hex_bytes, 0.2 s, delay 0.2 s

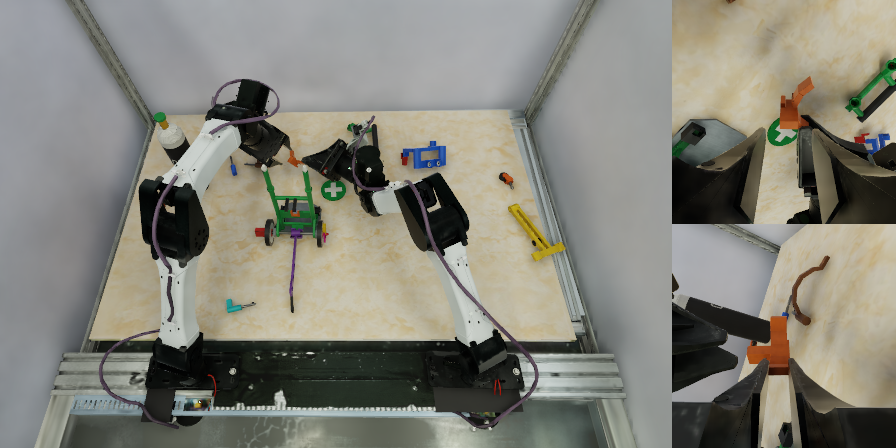R -104 862 686, -76 4 64, 31 90 31, 15. L -172 822 675, 11 87 47, 57 -45 69, 39. Camera 946, -3 87 49, 100 4 0

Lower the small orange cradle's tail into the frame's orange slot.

7D37E77D382577B84FFFF81A7E979D7E48348478DD
